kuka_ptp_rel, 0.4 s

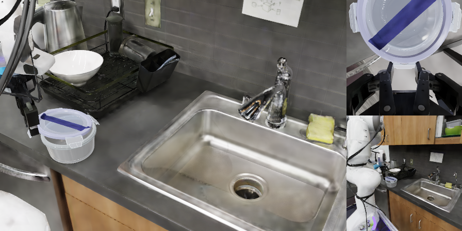R joints 16 6 31 -137 -7 142 73, 344 363 238, 0 0 -100, -38 -92 0, 41. Camera -92 -394 818, 67 48 -56, 59 -81 0

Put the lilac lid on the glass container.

PTP_REL {A1 1.12, A2 1.64, A3 -0.45, A4 -1.51, A5 -9.05, A6 3.76, A7 8.34}
GRIP(1.6)
